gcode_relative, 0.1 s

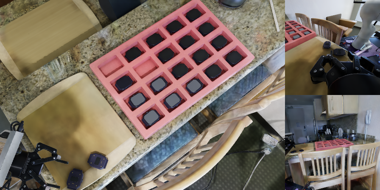R 349 202 62, -21 -85 -48, -97 24 0, 67. Camera 308 -38 848, 35 0 -94, 0 -100 0

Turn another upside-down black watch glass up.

G91 G1 X-2.1 Y-4.4 Z-2.2 A0.0 B0.0 C0.0 S76.8
